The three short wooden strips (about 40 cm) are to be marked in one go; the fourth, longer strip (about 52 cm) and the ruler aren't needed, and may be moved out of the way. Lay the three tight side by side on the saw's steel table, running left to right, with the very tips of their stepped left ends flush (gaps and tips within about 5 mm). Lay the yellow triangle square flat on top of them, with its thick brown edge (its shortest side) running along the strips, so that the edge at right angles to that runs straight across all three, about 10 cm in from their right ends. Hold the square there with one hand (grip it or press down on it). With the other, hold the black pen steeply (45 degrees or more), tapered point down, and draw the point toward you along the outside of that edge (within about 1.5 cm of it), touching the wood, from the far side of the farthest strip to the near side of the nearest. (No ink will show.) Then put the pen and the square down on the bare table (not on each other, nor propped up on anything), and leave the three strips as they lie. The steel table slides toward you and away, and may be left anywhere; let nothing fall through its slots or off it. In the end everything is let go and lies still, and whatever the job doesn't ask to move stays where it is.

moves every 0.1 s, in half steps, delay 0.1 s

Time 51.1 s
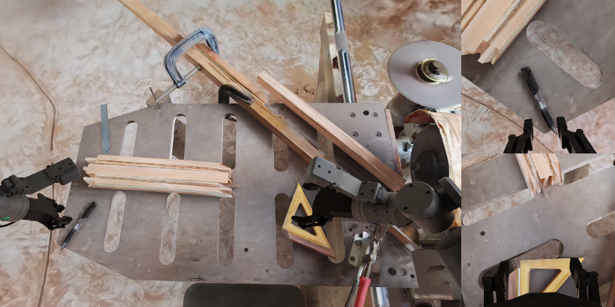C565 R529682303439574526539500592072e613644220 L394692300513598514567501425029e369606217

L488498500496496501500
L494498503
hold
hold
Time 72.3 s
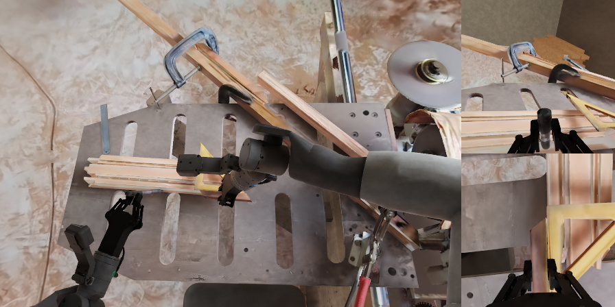C565 R484701314465594503508500600018e577612283 L437687313530501595593476471015e372622230

L504498512e501508494
L503500506e501506492
L496496488
L495490476
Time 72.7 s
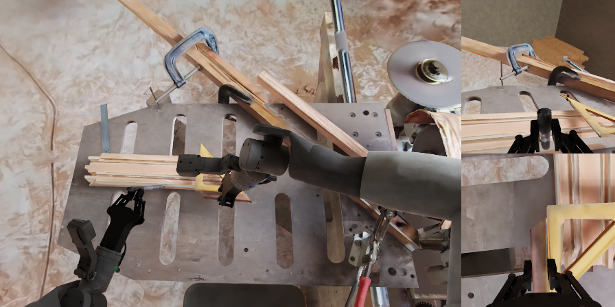C565 R484701313465593503508500600018e577611283 L437686314531500595592476470015e372623229

R504502499502500500490e502488500 L495472480
R508504499504500499490e506488499 L498458488
R510506499 L509456509500502500490
R508508499 L517464524502504498490
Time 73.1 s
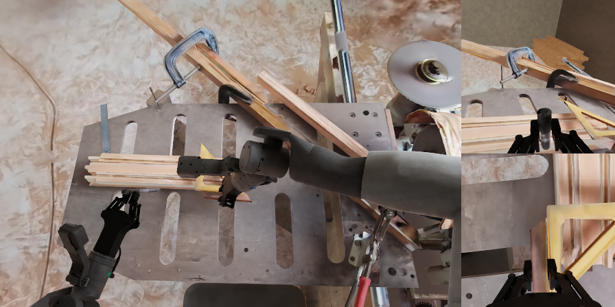C565 R484701313465593504508498600018e577610283 L437680312531501595592476470015e370619227

R508508503 L530478543505506495490
R508510503 L538494556505508495490
R506508503 L529500537503506496490
R506508501 L525500537505504495490e509532511
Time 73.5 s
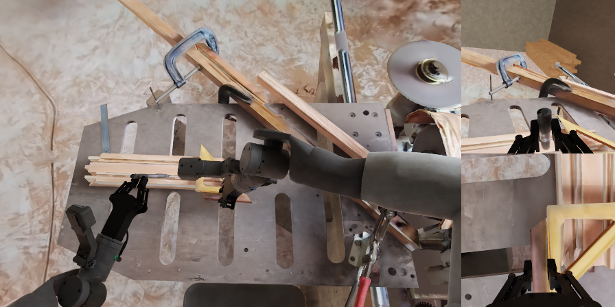C565 R484702313465593504507498600018e577610283 L442677320535498594590475466015e371621229

R506508501 L530504544503506496490e512538515
R506508501 L527504537503506496490
R506508501 L522504529
R508508499 L522504527502504498490
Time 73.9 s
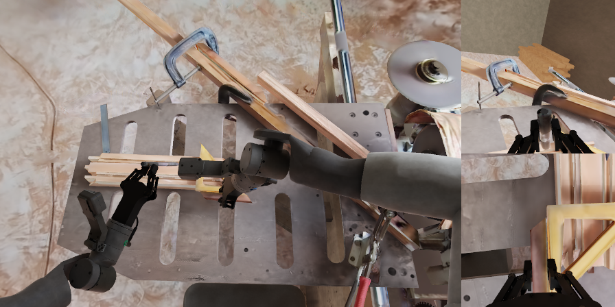C565 R484702314464593505507498600018e577611283 L447677327538495592589473462015e373626232

R508508499 L521502523
R508508499 L515502520
R508508499 L512502517502502498490
R508508499 L512502513
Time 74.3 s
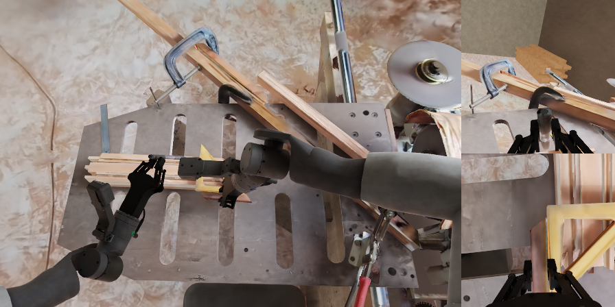C565 R484702314464593505508498600018e577611283 L451678332540493592588473460015e375629235

R508508499 L513502508
R508508499e500492500 L515502508e506516497
R508508499e500492500 L515502508e506518497
R508508499 L511504505
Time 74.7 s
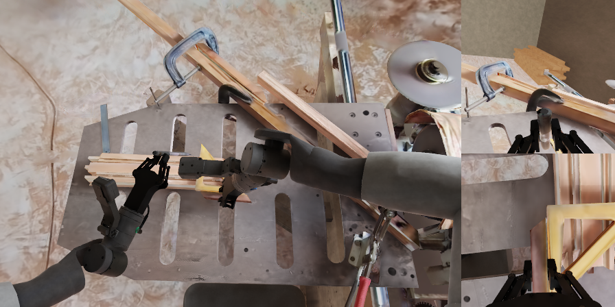C565 R484702314464593505508498600018e577610283 L453678334540493591587473459015e376631236

R508508499 L506504501
R508508499
R508508499
R508508499
R508508499
R508508499
R508508499
R508508499
R508508499
R508508499
R508508499
R508508499
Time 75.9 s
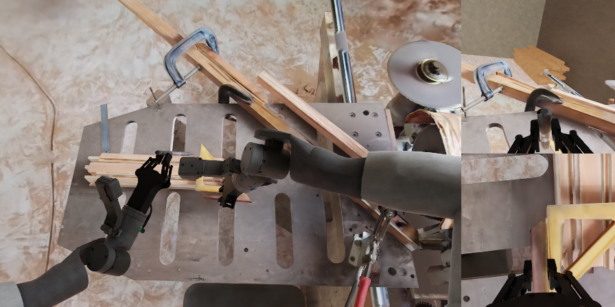C565 R484702314464593505508498600018e577610283 L454678334540493591587472459015e377633236

R508508499
R508508499 L500510502500500500506
R508508499 L503518504
R508508499 L504520501
R508508499 L504520497
R508508499 L501514490498502500500
